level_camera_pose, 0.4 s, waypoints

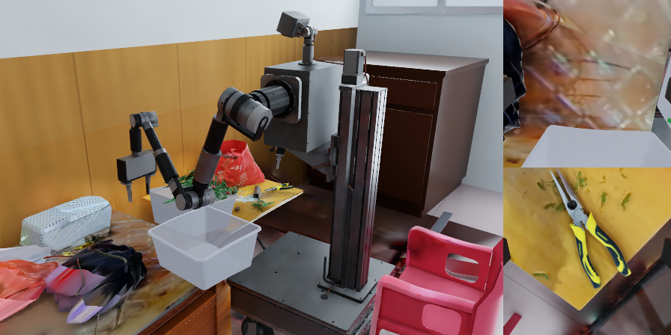R 135 788 2216, -13 99 -8, -1 8 100, 82. L -432 681 1562, -3 100 1, 56 1 83, 82. Camera 896, 0 34 94, 100 0 0
R534697804487599492499508600082 L392670641497600501556501583082

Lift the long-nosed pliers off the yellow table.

R547719807474595486455501589082 L392670641497600501557501582082
